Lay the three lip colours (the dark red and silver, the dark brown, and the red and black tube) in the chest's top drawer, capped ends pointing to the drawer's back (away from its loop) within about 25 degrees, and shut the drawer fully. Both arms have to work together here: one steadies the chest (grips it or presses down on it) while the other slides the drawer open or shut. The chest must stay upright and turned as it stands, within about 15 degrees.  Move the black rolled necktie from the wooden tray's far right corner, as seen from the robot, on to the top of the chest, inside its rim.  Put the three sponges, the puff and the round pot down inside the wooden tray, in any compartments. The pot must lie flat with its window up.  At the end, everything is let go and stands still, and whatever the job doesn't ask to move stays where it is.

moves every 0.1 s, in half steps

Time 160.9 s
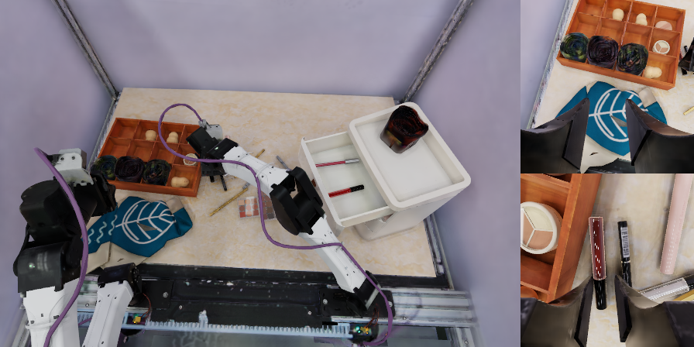C560 R464719380478583551597514519024 L410658334488543590599500513040

R498500496501500502476
R498498496501500502476
R497498497501500502485
R492498501502500504488
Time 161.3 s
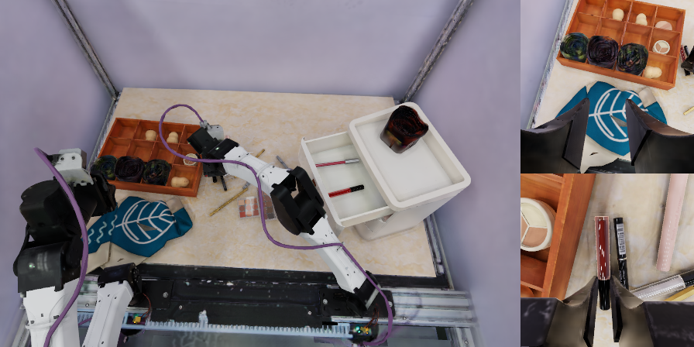C560 R465720379479584551597513518013 L410658334488543590599500513040

R490498502502500504488
R490498502502500504488
R490496502
R490496502
R490498502
R492498501
R493498503
R493496503
R493498503
R493498503
R494496505
R495498504
R495498504
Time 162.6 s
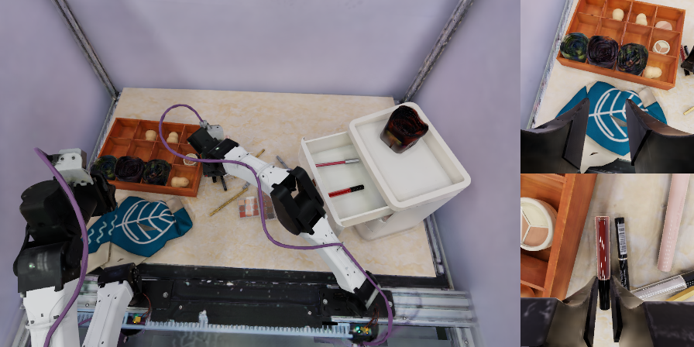C560 R465720379478583551597514519013 L410658334488543590599500513040

R495498504
R497498503
hold
hold
